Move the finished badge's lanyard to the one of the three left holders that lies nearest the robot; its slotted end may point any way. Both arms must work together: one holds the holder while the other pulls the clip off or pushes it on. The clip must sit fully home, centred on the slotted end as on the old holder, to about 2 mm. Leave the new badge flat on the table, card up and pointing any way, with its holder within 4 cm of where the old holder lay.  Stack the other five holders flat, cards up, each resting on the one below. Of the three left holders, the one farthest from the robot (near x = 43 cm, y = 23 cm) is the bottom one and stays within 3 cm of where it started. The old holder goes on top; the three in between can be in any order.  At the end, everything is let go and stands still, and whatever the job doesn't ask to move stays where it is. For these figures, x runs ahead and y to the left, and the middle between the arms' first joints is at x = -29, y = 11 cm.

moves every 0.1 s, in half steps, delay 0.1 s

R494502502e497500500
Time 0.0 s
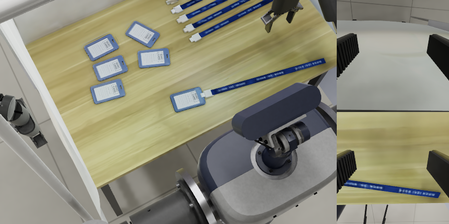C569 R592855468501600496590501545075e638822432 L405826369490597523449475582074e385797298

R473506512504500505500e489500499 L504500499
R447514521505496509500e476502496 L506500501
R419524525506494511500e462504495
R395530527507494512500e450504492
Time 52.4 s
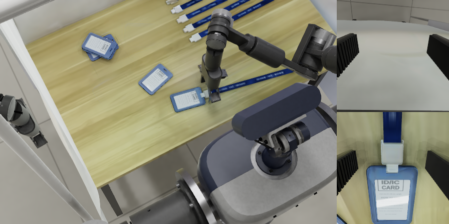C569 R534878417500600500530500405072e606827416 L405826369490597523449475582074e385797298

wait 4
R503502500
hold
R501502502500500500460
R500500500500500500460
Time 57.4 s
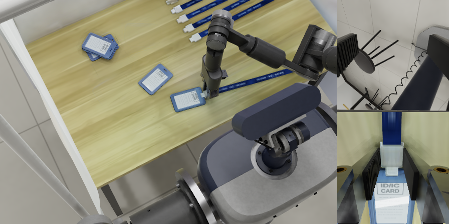C569 R534878418500600500530500405025e606828416 L441866252550579465460557572074e406779204

hold
L505502503499498498500e501508502
L522508511500490497500e512520495
L545518523502480496500e528534487
L572524534501470492500e544550481
L593528550500460487500e560566479
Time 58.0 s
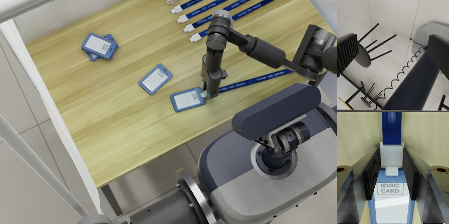C569 R534878418500600500530500405025e606828416 L449869256556578472453558566074e412785202

L612528563499452483500e579578479
L625524579498446478500e597584479
L637514594495440475500e614588484
L642502609493436469500e632586490
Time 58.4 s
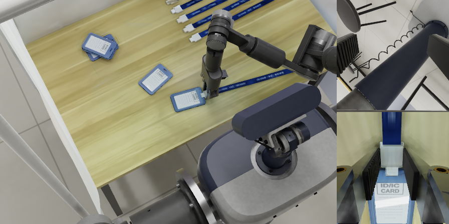C569 R534878418500600500530500405025e606828416 L473874272572569496439567542074e430800199

L643488623491434464500e645584500
L639472637487430459500e657578511
L632456648485430453500e666566521
L619440653482434447500e671556535
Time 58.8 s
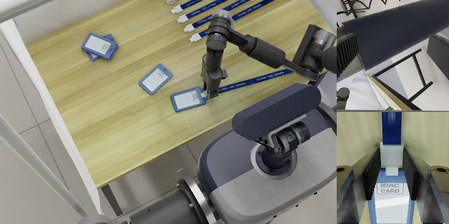C569 R534878418500600500530500405025e606828416 L500870299582548530449586503074e460815201

L601426657481436443500e673544549
L580416660483438442500e672528558
L562408656483442439500e667512567
L543402649483448436500e656500573
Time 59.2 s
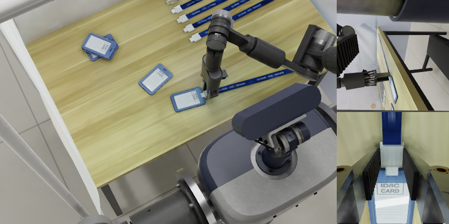C569 R534878418500600500530500405025e606828416 L517855331576521562493597475074e493821211

L525400637485454437500e645490578
L509404624487458441500e630478579
L496410612491464442500e615472576
L488418595492470447500e597470573
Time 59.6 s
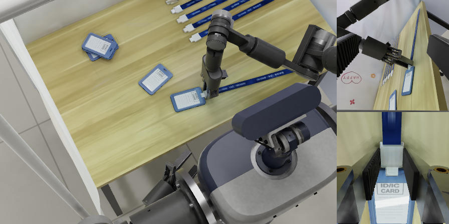C569 R534878418500600500530500405025e606828416 L520836356558499581543585470074e519819225

L483430579493474454500e579468564
L481444562496480464500e562470553
L484460544498486473500e543478540
L490476526500492484500e525486524
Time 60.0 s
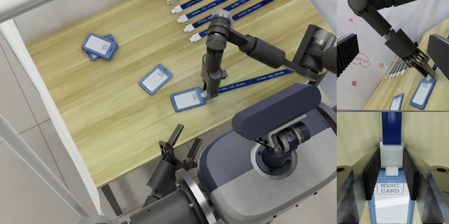C569 R534878418500600500530500405025e606828416 L516824369543488589569568476074e532814235

L498490510501496494500e509494508
L500496503
hold
hold
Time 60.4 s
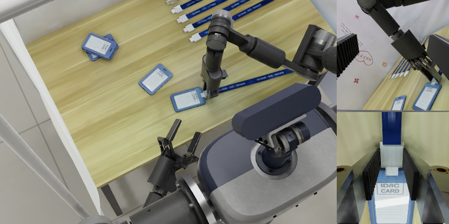C569 R534878418500600500530500405025e606828416 L516823371541487590571567477074e534813238

hold
L503506503497502500500e495508504
L512522511496508501500e490522516
L522542523493516501500e481540534
L528560537490522500500e472556554
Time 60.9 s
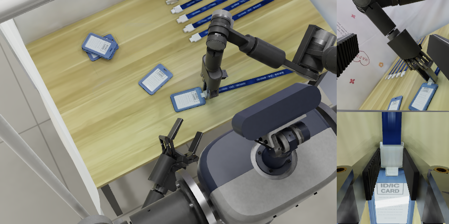C569 R534878418500600500530500405025e606828416 L519828373547490588570565470074e532817242

L532574549486526501500e463566572
L530586558478528502500e455570587
L522592565474530503500e446570604
L515594571470532504500e438566619
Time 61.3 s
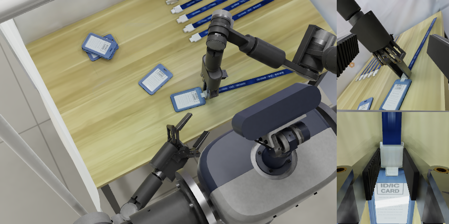C569 R534878418500600500530500405025e606828416 L526847383564505576561558445074e523830258

L503590576467530504500e431558633
L491580577463528505500e426544639
L480566576460526508500e424528643
L469550572459522510500e425512645
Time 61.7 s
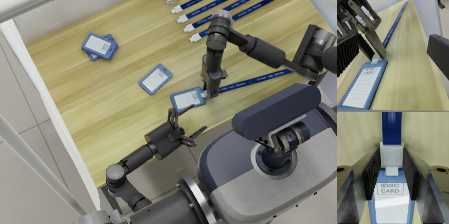C569 R534878418500600500530500405025e606828416 L526867396578527556545538419074e509839284

L461534569459518510500e429496637
L457518561462514511500e432484629
L455504553465512511500e439476615
L458494543468508511500e448470600
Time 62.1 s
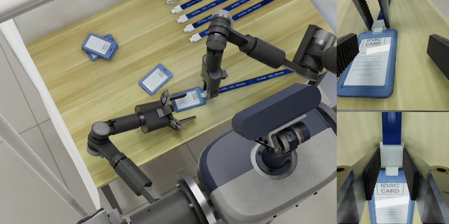C569 R534878418500600500530500405025e606828416 L518874407581547535534512407074e496838309

L461486535475506510500e457470580
L471486524482504507500e469474557
L483490517489502506500e481484534
L492494509e493494514
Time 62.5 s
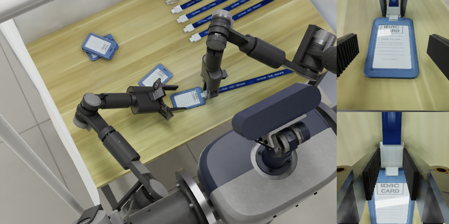C569 R534878418500600500530500405025e606828416 L512873412579556526531500405074e489833322

hold
hold
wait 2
L504508499e502500499
L509526498500502500500e502500499
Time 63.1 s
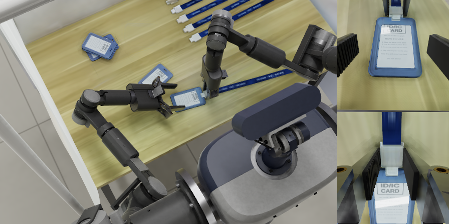C569 R534878418500600500530500405025e606828416 L512873412578557525530500405074e489833323

L513532497499504498500e502500499
L509516498e500500500
hold
hold
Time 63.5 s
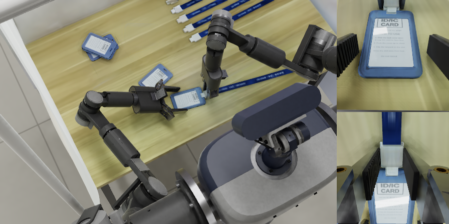C569 R534878418500600500530500405025e606828416 L514877411579556523528499404074e489833323

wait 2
L498504501e500500497
L497512503e500500500
L497514503502498499500e502500499
L500506503e503502497
hold
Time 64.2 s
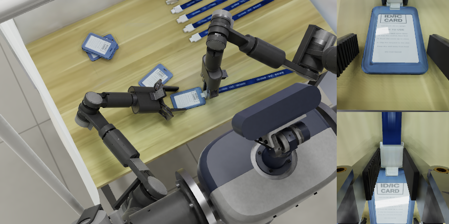C569 R534878418500600500530500405025e606828416 L513879412579556524529500404074e489832323

hold
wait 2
L500500500500500500485
L500500500498500501485
L499502498498500501489
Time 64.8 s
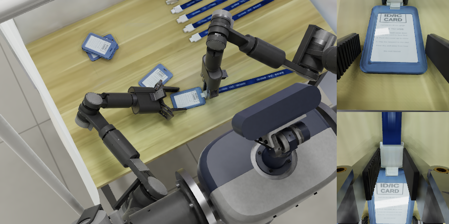C569 R534878418501600500530500405025e606828416 L513878412579556524530500404068e489833323

L500500500500500500492
L500500500500500500492
L500500500500500500492
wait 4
R514500504e515504503
R540498511e536510506
R548498515e542512507
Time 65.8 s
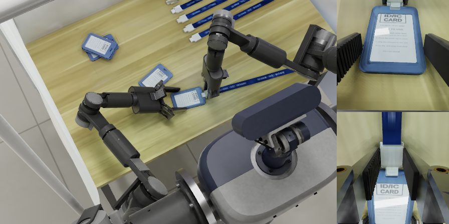C569 R537878419501600500530500405025e608828416 L514878412580556524529499404068e489832323

R528500508e527506504
R508500504
hold
hold
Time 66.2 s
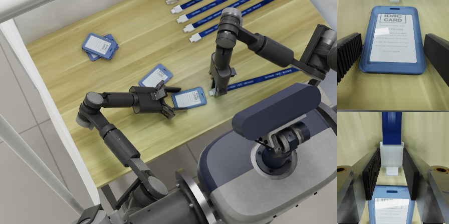C569 R541878420501600500530500405025e612829417 L514878412580556524529499404068e489832323

hold
L498468501e500498503
L498412501e498496510
L498400501e496494511
L498448501e498498507
L500488503
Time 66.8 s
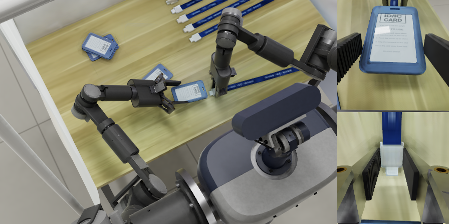C569 R541878420501600500530500405025e612829417 L513863412579556525530500405068e488832325

hold
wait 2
L495500504498498501490e500500500
L484502518494488505490e498500501
L467502538490476510490e498498504
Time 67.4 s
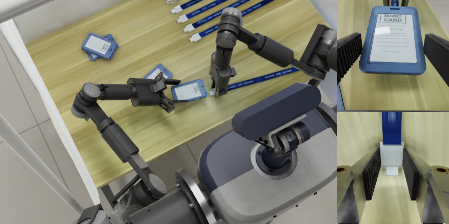C569 R541878420501600500530500405025e612829417 L513864413578557525533497406068e488831325

L451498554486466514490e498496507
L439490564486458514490e496496508
L429482571489452515490e496496508
L425474572490448513490e496496508
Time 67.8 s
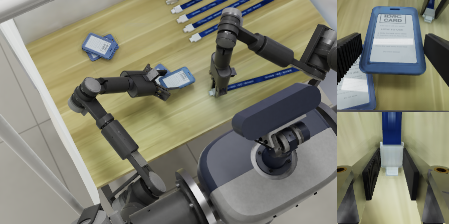C569 R541878420501600500530500405025e612829417 L500863426561568540561492421068e488831326

L422464569496448511490e498494510
L426456561499452508490e498496507
L438458551501460504490e496496508
L452462539503470503490e496496508
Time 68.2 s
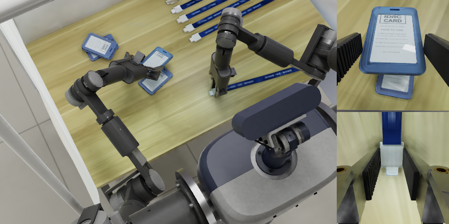C569 R541878420501600500530500405025e612829417 L485855439540572557585494448068e487830328

L471476521503482500490e498498504
L489490509503494500490e500500500
hold
hold
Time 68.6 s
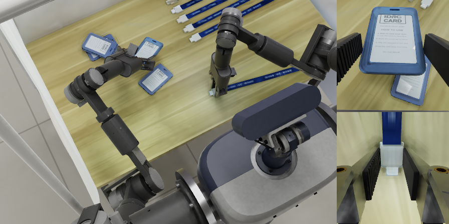C569 R541878420501600500530500405025e612829417 L481852442535572561589495455068e487829329

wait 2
L494502505500496500490e500500500
L480512517501488502490e503504495
L462524529503478500490e507506489
L445536537504470499490e509510482
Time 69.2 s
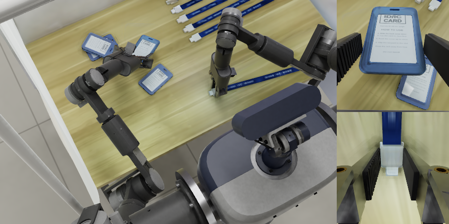C569 R541878420501600500530500405025e612829417 L476854446528571565593497463068e487830327

L433544542507462499490e511512478
L424548540508458501490e514514473
L417548532510458502490e514514473
L418544526511460501490e514512473
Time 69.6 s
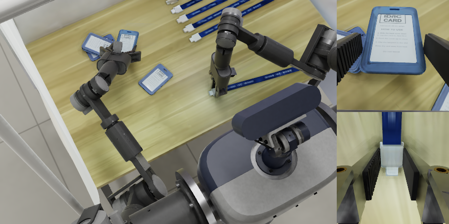C569 R541878420501600500530500405025e612829417 L459862455506566575600499493068e490833323

L423540517513464503490e514512473
L432532509513468503490e514512476
L444526502511474501490e511510478
L460520499510480502490e509506482
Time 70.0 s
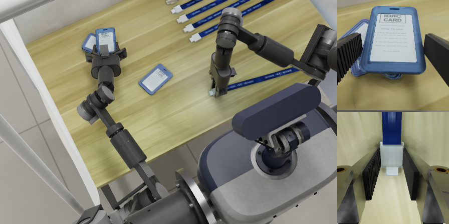C569 R541878420501600500530500405025e612829417 L444867458486557581598500518068e492835319

L477512498504488502490e505504491
L493506498e502500499
hold
hold
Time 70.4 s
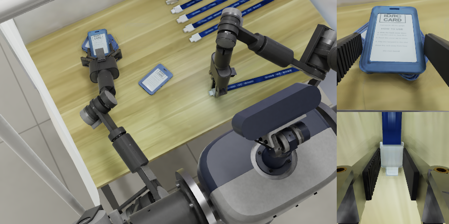C569 R541878420501600500530500405025e612829417 L441869458481556581597500523068e493835317

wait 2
L500506500e499500498
L500514500e500502497
L500518500e500500497
L502512499e502500499
L502504499
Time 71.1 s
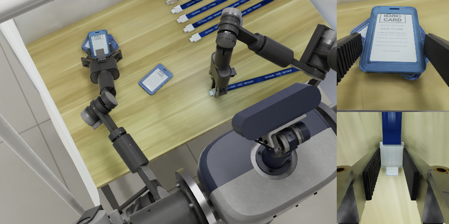C569 R541878420501600500530500405025e612829417 L441872458481556581597500523068e493835317

hold
hold
hold
L500500500500500500514
L500500500500500500509
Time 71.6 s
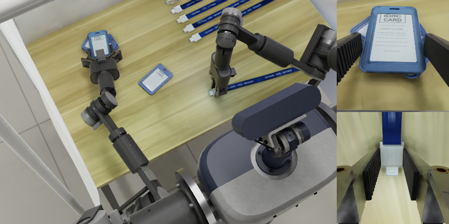C569 R541878420501600500530500405025e612829417 L441872458481556581597500523068e493835317

L500500500500500500507
hold
hold
hold
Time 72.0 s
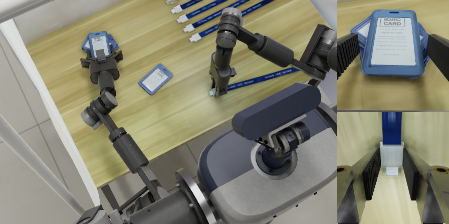C569 R541878420501600500530500405025e612829417 L441872458481556581597500523073e493835317

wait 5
L500480500e497500503
L498440501e495496509
L498430501e495494512
L498456504e498496507
L500488503
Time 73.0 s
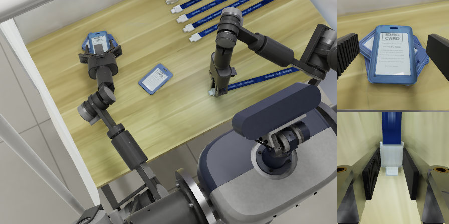C569 R541878420501600500530500405025e612829417 L440862458481556581597500523073e492835318

hold
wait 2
L506504498498504501500e498500501
L521512493491512502500e495498504
L540524485484522503500e493496511
